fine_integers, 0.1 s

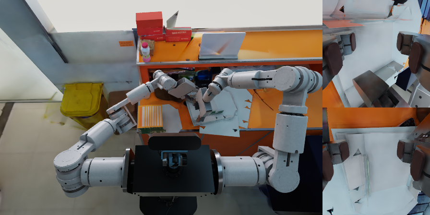R 478 -206 72, 21 3 -98, 97 13 21, 101. L 598 -235 61, 8 -66 -75, 7 -74 67, 100. Camera -125 28 1280, 47 2 -88, 0 -100 -2
47751,-20620,7225,19679,22556,2474,10100,59821,-23457,6096,24114,1195,652,9975

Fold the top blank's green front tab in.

48600,-20437,7403,19755,22439,2572,10029,59821,-23459,6097,24114,1195,651,10200
